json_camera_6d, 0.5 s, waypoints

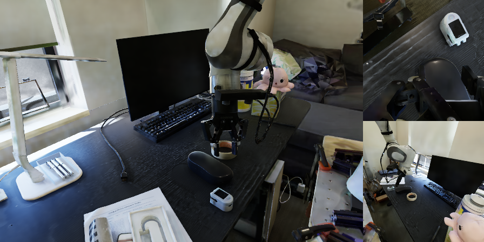R 128 90 671, 4 100 5, -96 5 -27, 52. Camera 483, -5 -90 -43
{"arm": {"position": [0.128, 0.090, 0.671], "rotation": [0.268, 0.038, -0.963, -0.963, 0.047, -0.266], "gripper": 0.052}}

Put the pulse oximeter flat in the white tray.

{"arm": {"position": [0.101, 0.137, 0.593], "rotation": [0.690, 0.272, -0.671, -0.722, 0.330, -0.608], "gripper": 0.062}}
